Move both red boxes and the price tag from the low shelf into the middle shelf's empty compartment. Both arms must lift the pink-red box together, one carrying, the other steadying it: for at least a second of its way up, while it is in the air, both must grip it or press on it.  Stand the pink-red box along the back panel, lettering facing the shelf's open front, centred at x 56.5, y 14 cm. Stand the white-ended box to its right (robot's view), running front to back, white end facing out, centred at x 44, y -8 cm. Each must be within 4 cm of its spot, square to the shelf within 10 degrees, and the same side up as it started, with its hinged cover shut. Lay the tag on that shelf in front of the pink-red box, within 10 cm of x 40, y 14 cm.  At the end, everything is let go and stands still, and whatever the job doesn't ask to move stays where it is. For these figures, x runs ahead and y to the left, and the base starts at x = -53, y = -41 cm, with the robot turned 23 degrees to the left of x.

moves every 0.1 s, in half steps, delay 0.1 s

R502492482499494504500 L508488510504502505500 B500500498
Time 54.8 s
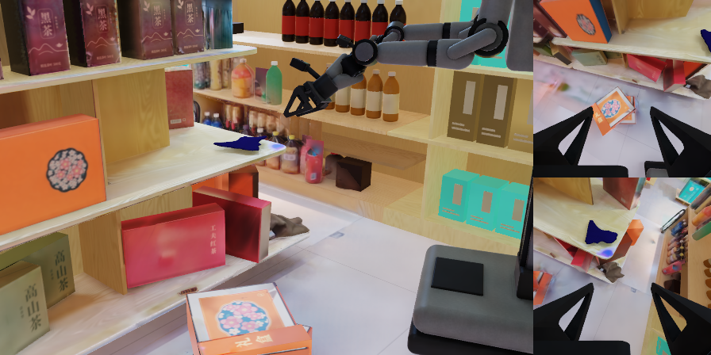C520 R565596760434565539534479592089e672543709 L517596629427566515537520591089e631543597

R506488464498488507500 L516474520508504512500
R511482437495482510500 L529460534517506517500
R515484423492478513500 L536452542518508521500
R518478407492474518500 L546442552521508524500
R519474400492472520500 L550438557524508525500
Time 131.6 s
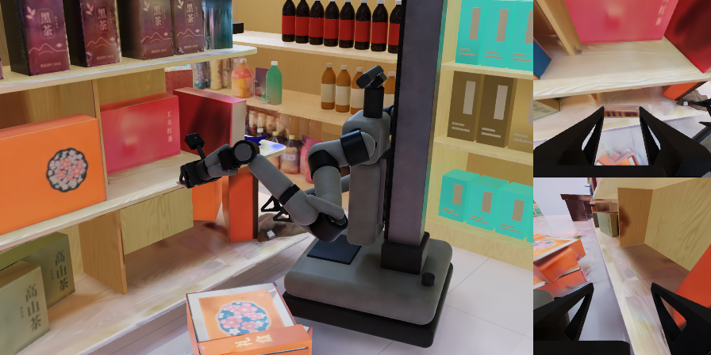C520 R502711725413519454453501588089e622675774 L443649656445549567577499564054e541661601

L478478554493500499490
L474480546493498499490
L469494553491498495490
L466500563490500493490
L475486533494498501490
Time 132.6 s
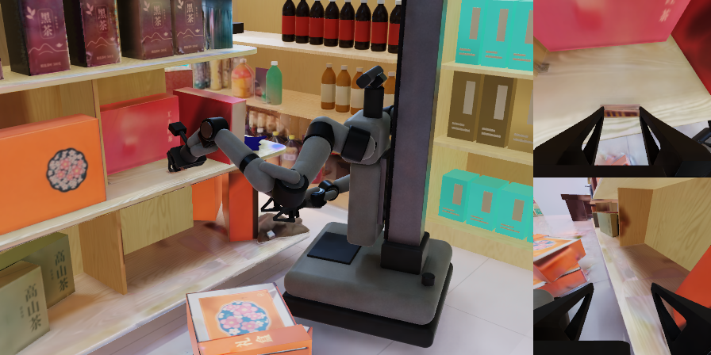C520 R502711725413519454453501588089e622675774 L431651685453564561578498563054e516640609

L465494544493496499490
L473500547494500496490
L475490537496500500490
L477494528
L490506522
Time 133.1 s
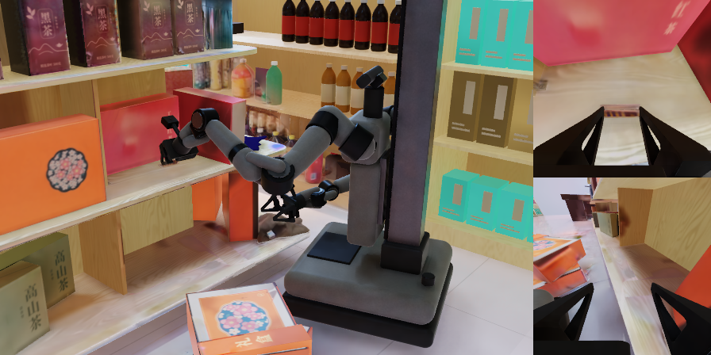C520 R502711725413519454453501588089e622675774 L424650694452567557577500564054e509636618

L496514511
L496520502499498498490
L497522503
L498524501
L497520497
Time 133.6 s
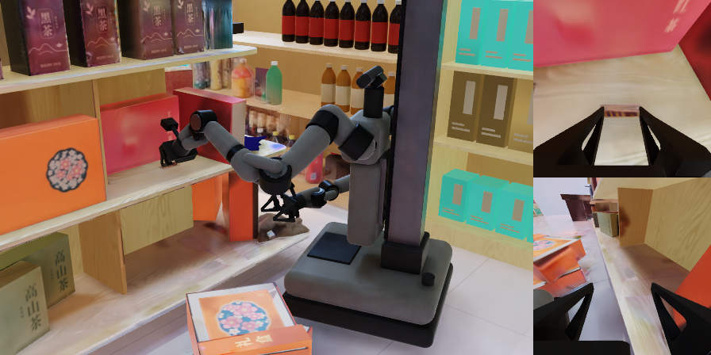C520 R502711725413519454453501588089e622675774 L424653697454567557577499563054e508637621

L497518497
L497518497
L497518499
L499510498
L499504498
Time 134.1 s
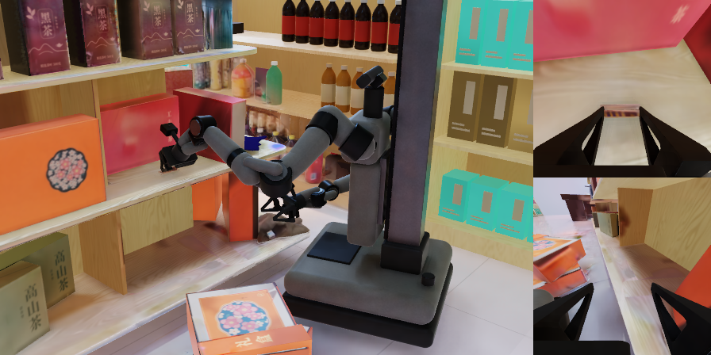C520 R502711725413519454453501588089e622675774 L424657696454568557577499564054e508638620

hold
hold
L499498498499500503527
L499498498499500503527
L499500498498500501524
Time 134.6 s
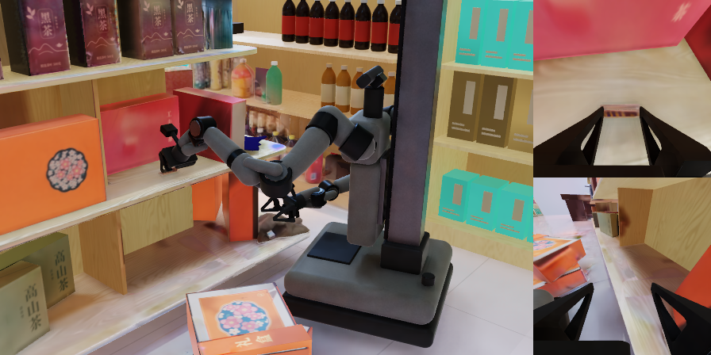C520 R502711725413519454453501588089e622675774 L424657696454568557577498564064e508639620

L499500498498500501506
L509482491
L519464483
L532440473503500501500
L541430469
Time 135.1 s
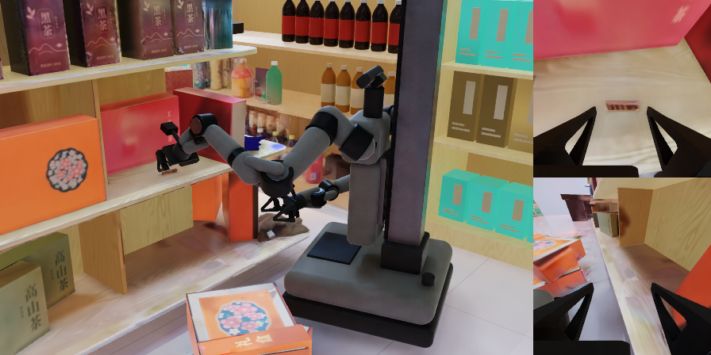C520 R502711725413519454453501588089e622675774 L425653693453568557576499565079e510638618

L550436450508502508500
L555444436512502512500
L551466433511502510500e560518434
L549486448511504506500e554534454
L544496465510504502500
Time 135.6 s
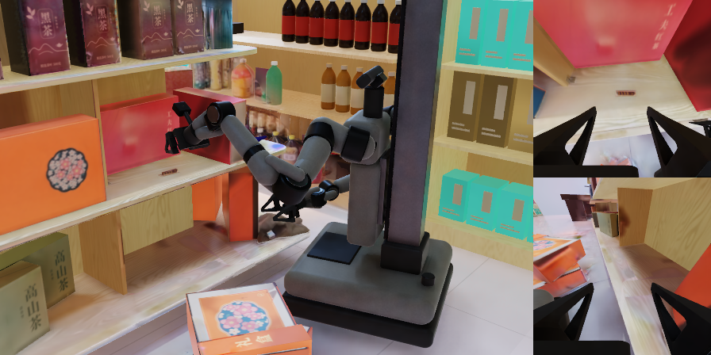C520 R502711725413519454453501588089e622675774 L434634678445556562575501566079e519638606

L536498478507504501500
L525504498504506498500
L516506506503506497500
L512506512501506497500
L511504510
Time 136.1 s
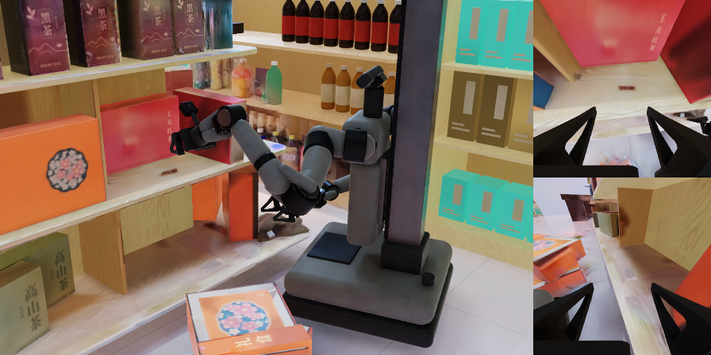C520 R502711725413519454453501588089e622675774 L439632672443552564575501566079e524644603

L509504511
L509504511
L508502508
L504502505
L503502503
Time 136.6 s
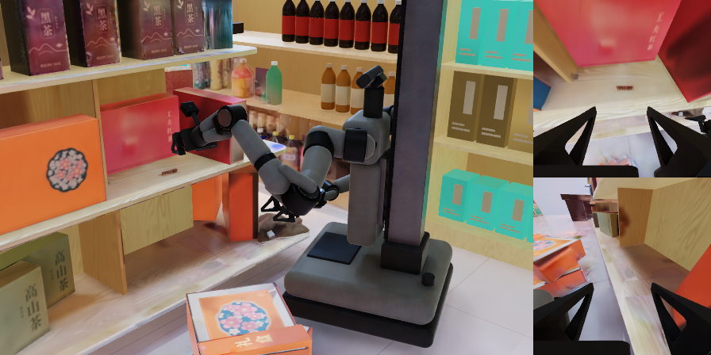C520 R502711725413519454453501588089e622675774 L439633673445552565576500565079e524644603

hold
hold
hold
hold
hold
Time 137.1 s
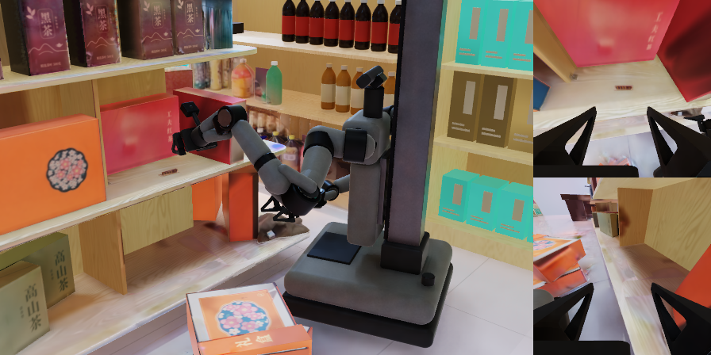C520 R502711725413519454453501588089e622675774 L440633673445552565577500564079e524644603

hold
hold
hold
hold
hold
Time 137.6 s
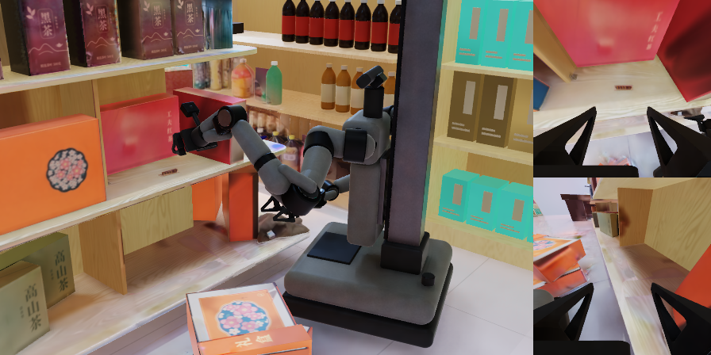C520 R502711725413519454453501588089e622675774 L440633673445552565577500564079e524644603

hold
hold
hold
hold
hold
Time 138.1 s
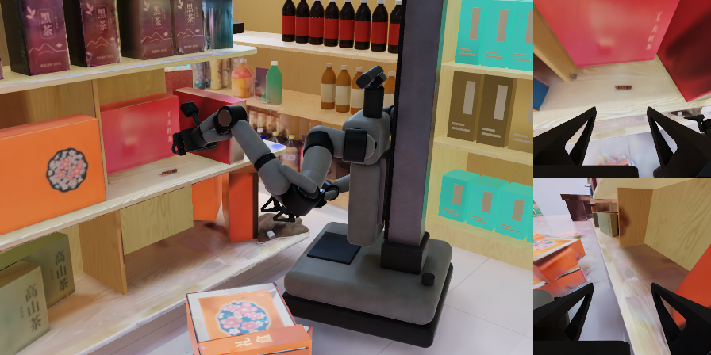C520 R502711725413519454453501588089e622675774 L440633673445552565577500564079e524644603

done
